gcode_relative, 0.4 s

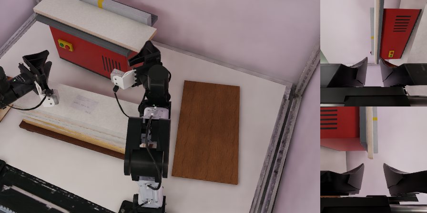R 434 -151 249, 74 68 0, 0 0 100, 58. L 287 119 271, 89 -45 -6, -7 0 -100, 35. Camera -309 -439 1073, 55 18 -82, 31 -95 0

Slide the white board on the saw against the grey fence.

T1 G91 G1 X14.8 Y11.8 Z-0.9 A-0.2 B0.1 C0.2 S58.3
T2 G91 G1 X43.2 Y17.6 Z-2.9 A0.0 B-0.8 C-3.6 S42.6
